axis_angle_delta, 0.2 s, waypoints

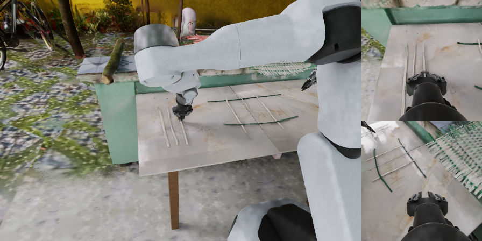R 507 -309 72, 23 36 -90, 83 -56 -1, 27. L 450 412 16, 42 -1 -91, -3 -100 0, 6. Camera -363 597 655, 77 -18 -61, -23 -97 0

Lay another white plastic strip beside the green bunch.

right position: 0.0 0.1 -0.1; rotation: -0.51 -0.03 0.86 0.4; gripper: 2.8
left position: 0.0 -0.4 0.6; rotation: 0.14 -0.99 0.03 0.2; gripper: 0.0
